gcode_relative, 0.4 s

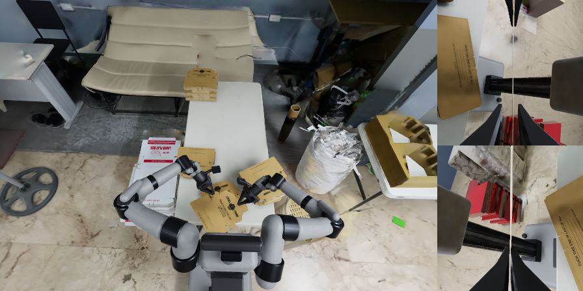R 272 -77 228, -52 71 -48, 76 11 -65, 1. L 307 66 288, -45 -59 -67, -77 -12 63, 15. Camera -122 47 1384, 54 -1 -84, 2 -100 2

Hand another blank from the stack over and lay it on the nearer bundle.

T1 G91 G1 X0.1 Y-0.5 Z-0.7 A-0.2 B0.0 C0.1 S0.0
T2 G91 G1 X0.0 Y0.1 Z2.3 A-0.1 B-0.1 C0.0 S0.0
